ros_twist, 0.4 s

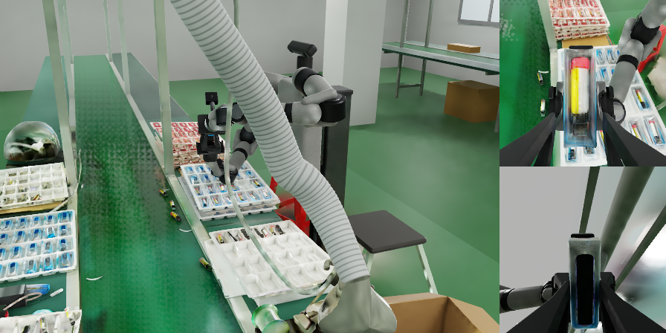R 370 29 376, 7 35 93, 98 -17 -1, 24. L 377 63 388, -15 -88 -44, -99 17 -1, 39. Camera 819 1706 864, -32 -88 -34, -94 34 0

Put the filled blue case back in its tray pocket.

right_twist: {linear: {x: 0.000, y: 0.000, z: 0.000}, angular: {x: 0.00, y: 0.00, z: 0.00}}
right_gripper: {position: 0.000}
left_twist: {linear: {x: 0.000, y: 0.000, z: 0.000}, angular: {x: 0.00, y: 0.00, z: 0.00}}
left_gripper: {position: 0.041}
